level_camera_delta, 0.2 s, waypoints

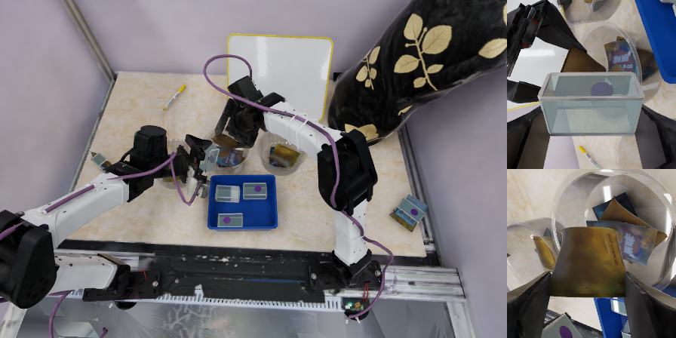R -79 729 514, -40 82 40, 84 51 -20, 68. L -136 705 435, 79 49 37, -27 82 -50, 74. Camera 864, 0 87 49, 100 0 0

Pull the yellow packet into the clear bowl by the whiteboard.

R502513507501500496497 L540530450493525540459
